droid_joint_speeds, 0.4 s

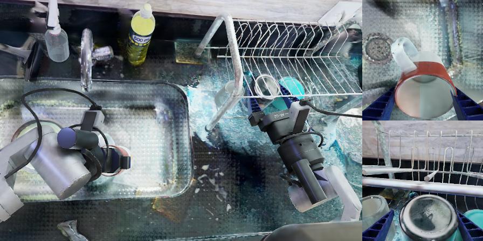R joints -1 -42 15 -110 12 12 -40, 502 -247 257, 96 25 -13, 25 -97 0, 89. L joints -29 62 -38 -117 64 62 45, 340 145 153, 23 -40 -89, -14 -92 37, 77. Camera 147 191 1031, 31 -24 -92, -7 -97 23

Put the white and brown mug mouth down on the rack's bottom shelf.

[0.57, -0.25, -0.14, -0.59, -0.25, -0.03, 0.20, 0.06, 1.19, 0.13, 0.54, -0.53, -0.10, -1.47, 0.52, 0.38]
